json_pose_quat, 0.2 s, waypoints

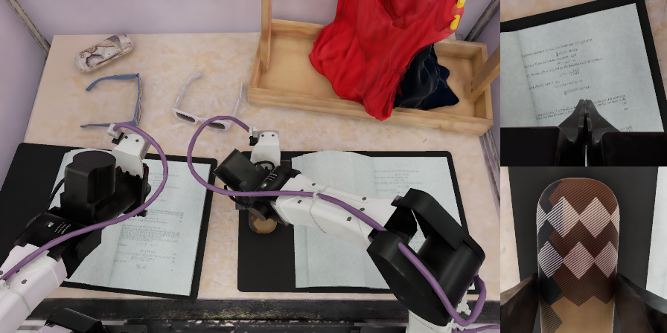R 301 -22 35, 55 -2 -84, -1 -100 1, 61. L 286 211 124, 71 -24 -66, -32 -95 0, 0. Camera 3 -17 841, 41 3 -91, 1 -100 -3
{"right": {"position": [0.301, -0.022, 0.035], "rotation": [0.008, 0.958, -0.004, 0.287], "gripper": 0.061}, "left": {"position": [0.286, 0.211, 0.124], "rotation": [0.068, 0.899, -0.146, 0.408], "gripper": 0.000}}

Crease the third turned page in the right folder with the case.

{"right": {"position": [0.301, -0.023, 0.035], "gripper": 0.087}, "left": {"gripper": 0.040}}
